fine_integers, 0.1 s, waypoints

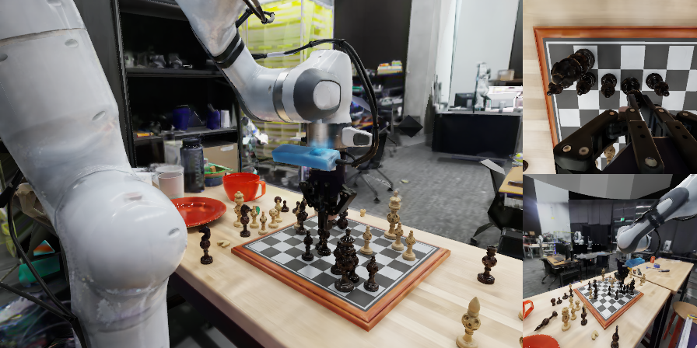R 420 1 118, -2 -2 -100, 0 100 -2, 8. Camera -104 -389 395, 64 72 -25, 75 -67 -1
42031,80,11812,-23,-31205,379,837

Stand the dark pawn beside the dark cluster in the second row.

41890,571,10039,-113,-31428,47,46
